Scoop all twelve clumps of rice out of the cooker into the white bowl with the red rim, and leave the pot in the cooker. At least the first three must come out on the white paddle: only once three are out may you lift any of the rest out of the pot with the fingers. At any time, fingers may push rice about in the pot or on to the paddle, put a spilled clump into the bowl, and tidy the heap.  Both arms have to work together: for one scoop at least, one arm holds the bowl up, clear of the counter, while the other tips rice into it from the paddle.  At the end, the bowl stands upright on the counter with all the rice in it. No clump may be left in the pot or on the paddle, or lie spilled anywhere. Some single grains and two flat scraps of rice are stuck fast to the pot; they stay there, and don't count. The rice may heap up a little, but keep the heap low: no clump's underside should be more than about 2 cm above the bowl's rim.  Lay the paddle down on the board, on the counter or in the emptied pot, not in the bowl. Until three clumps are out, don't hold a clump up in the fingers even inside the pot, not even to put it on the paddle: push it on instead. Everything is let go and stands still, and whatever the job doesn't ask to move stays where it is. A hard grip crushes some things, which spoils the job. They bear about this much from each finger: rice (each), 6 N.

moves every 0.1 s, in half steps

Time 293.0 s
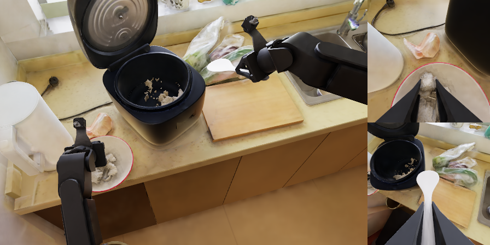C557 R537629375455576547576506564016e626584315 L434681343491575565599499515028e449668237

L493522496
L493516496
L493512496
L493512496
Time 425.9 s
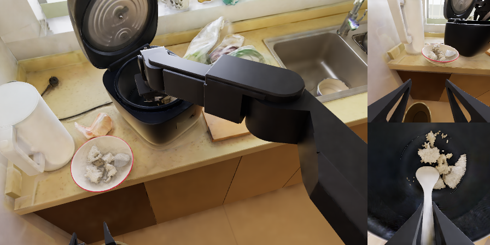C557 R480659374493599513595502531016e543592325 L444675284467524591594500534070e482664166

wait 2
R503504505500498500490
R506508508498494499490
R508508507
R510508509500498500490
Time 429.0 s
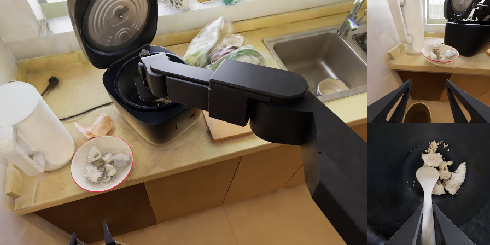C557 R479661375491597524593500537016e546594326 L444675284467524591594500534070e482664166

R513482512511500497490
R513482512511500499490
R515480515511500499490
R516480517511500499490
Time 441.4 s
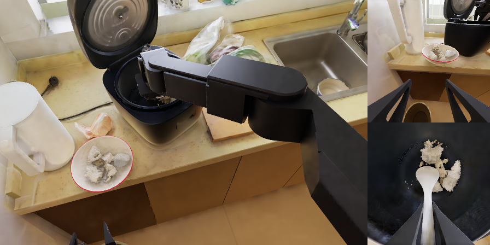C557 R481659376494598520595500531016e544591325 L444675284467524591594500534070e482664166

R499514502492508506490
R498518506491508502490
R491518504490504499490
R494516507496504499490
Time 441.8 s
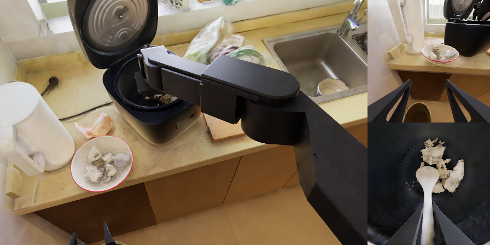C557 R479660377493598516596502529016e541592324 L444675284467524591594500534070e482664166

R502518509504506501490
R508520507508504502490
R510522503508502502490
R507518504505500504490
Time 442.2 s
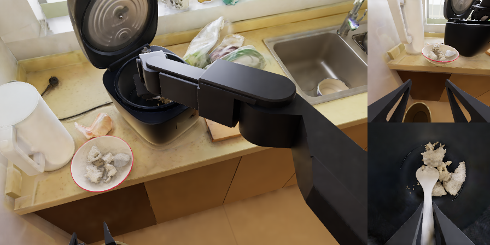C557 R478662378492597521596502528016e540593323 L444675284467524591594500534070e482664166

R513514512503502503490
R516510517506504502490
R520512518506504502490
R520514516506504502490
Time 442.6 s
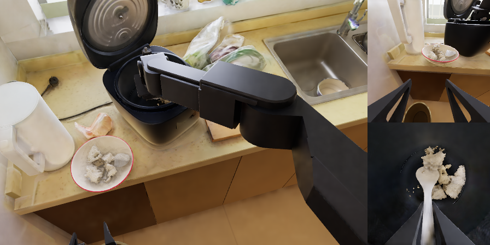C557 R478663380491596526596502527016e541595324 L444675284467524591594500534070e482664166

R519516514506502502490
R516514511506502502490
R514514510508502502490
R514510510508502502490
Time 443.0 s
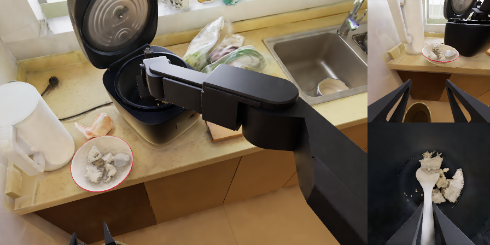C557 R479665381490594532596502527016e542596324 L444675284467524591594500534070e482664166

R516508511506502502490
R514506508
R514506508
R513506506
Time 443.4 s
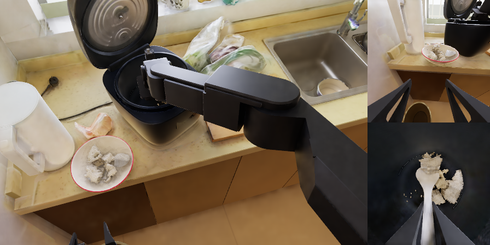C557 R479665382489594533596501527016e543597324 L444675284467524591594500534070e482664166

R515506506
R515506506
R515506506
R511506505
R504504501
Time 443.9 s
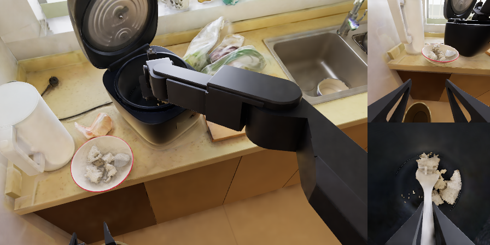C557 R481665383489594533596502527016e544597325 L444675284467524591594500534070e482664166

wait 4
R501496504
R502490509502500501490
R501490511
R501486511504496501490
R502482515506496502490
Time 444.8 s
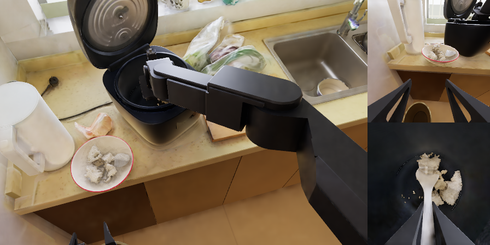C557 R481665383488593534596502528016e545597325 L444675284467524591594500534070e482664166

R510478517506494502490
R508476515506492502490
R504478514506494500490
R502474513508492500490
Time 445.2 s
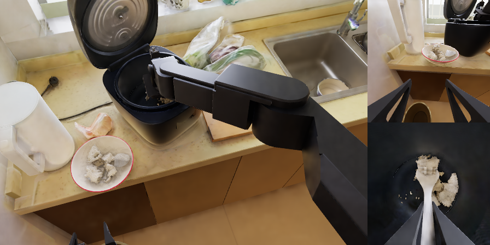C557 R483665384486593535595502532016e548597326 L444675284467524591594500534070e482664166

R501470513508488502490
R505470512508490502490
R504468514510494501490
R499466510514494502490
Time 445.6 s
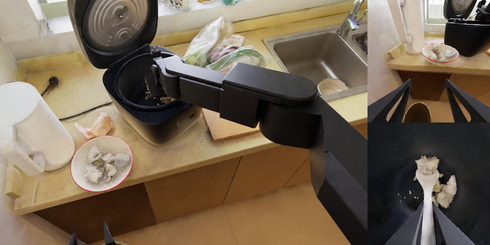C557 R484664385483591537593502537016e552597327 L444675284467524591594500534070e482664166

R497462510510494503490
R499460510506496502490
R498460514
R495460511508498502490
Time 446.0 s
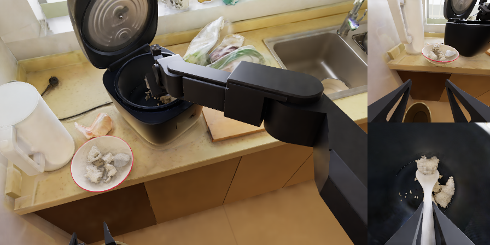C557 R484662385482591538592502538016e554597328 L444675284467524591594500534070e482664166

R497462510510498503490
R498462508513498504490
R498462508515498504490
R497464503515498504490
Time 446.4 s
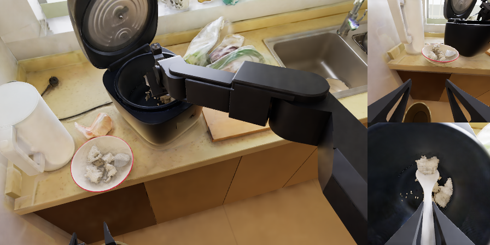C557 R484659384480588544592501539016e557596328 L444675284467524591594500534070e482664166

R499468504515498506490
R498474506509498505490
R500482506
R498486506
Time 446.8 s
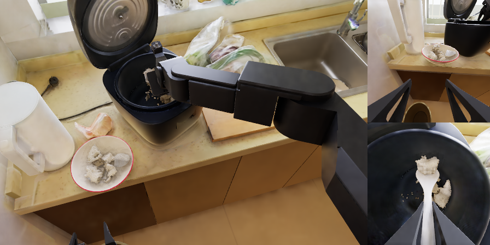C557 R485657385478585547592501540016e559596329 L444675284467524591594500534070e482664166

R498488506
R496486505
R496486505
R496488505
R498488506
R496488505
R497488503
R497490503
R498494501
R498496501
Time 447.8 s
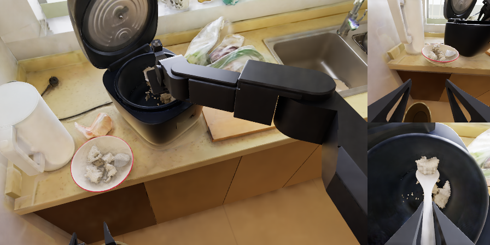C557 R484656385478585548592501539016e559596329 L444675284467524591594500534070e482664166

hold
hold
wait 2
R499498498508500500490
R500496494517500499490
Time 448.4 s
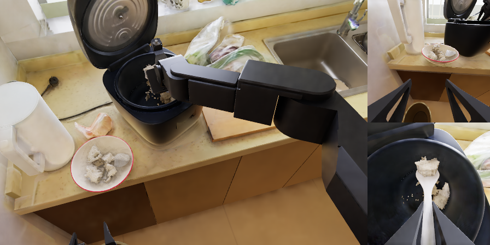C557 R484654386478582552592500538016e560596329 L444675284467524591594500534070e482664166

R499492487517498499490
R504496480513496499490
R515494484519494506490
R520494483524492509490
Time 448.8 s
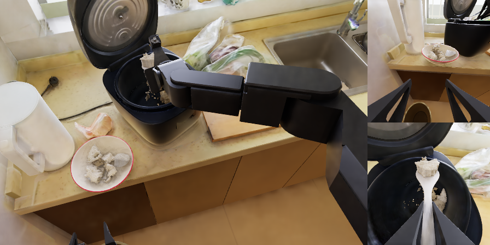C557 R484647386474571566592496540016e564596329 L444675284467524591594500534070e482664166

R525504478522488511490
R522512473521484512490
R527512472521482512490
R527512470521480514490
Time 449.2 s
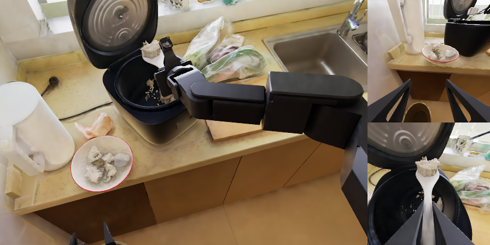C557 R488641385461551576587495548016e576600329 L444675284467524591594500534070e482664166

R516518444510464509490e585540487
R507524417499450504490
R492524391496454501490
R477522377496460501490
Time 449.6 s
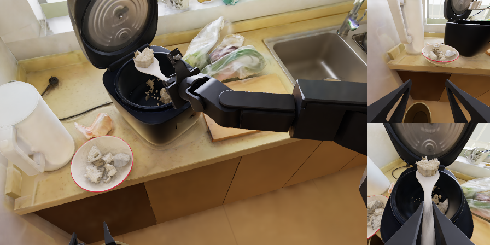C557 R487639372438545564570496571016e589603328 L444675284467524591594500534070e482664166

R452526355496456499490
R450532350494458498490
R460558366493464496490e493550490
R462580372493468496490e485564487
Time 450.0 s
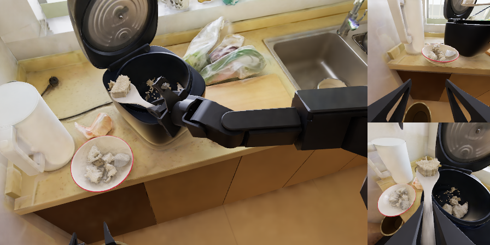C557 R479641349424544548550493586016e589606327 L444675284467524591594500534070e482664166

R469620393485480494490
R471630414490484493490
R480634438487490486490
R491642458485494479490
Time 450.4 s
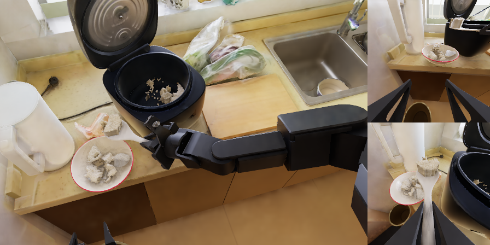C557 R473660336422549538541495591016e583615325 L444675284467524591594500534070e482664166

R493608475479494465490e460526493
R494582484473494450490e451496504
R484524491470500454490
R475482499469504456490
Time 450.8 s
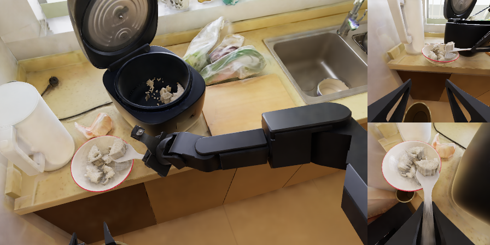C557 R473672332443579522538501593016e574614326 L444675284467524591594500534070e482664166

R466466501464510465490
R465474500461516468490
R463476500458520471490
R459470505460524474490e423484492
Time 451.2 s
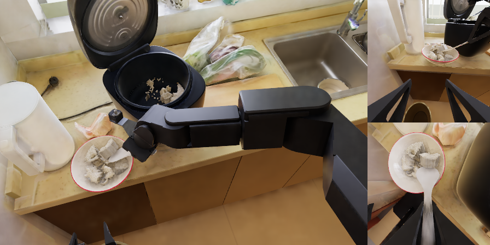C557 R468665332465594502549516586016e560605327 L444675284467524591594500534070e482664166

R462474510458530480490e431492488
R461480505456536485490
R470462510467534486490
R472442511472528488490
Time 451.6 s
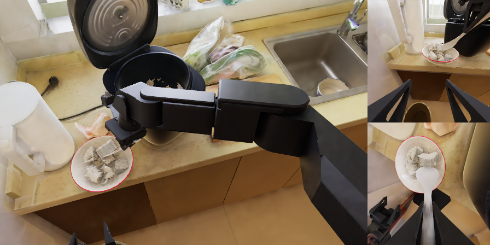C557 R462659333474596485567529568016e549602326 L444675284467524591594500534070e482664166

R483406510492510491490
R493386510508498494490
R509378511514492494490
R517384507516488494490e510386501
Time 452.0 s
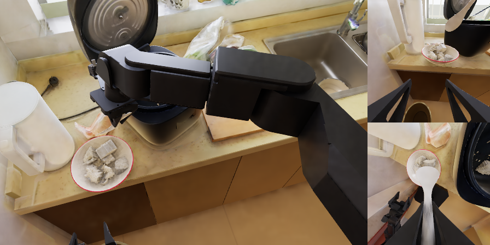C557 R461634336479597487571524567016e547583326 L444675284467524591594500534070e482664166

R549410527519486491490e537392502
R588430557529486486490
R613460570525490484490
R617480565523490484490
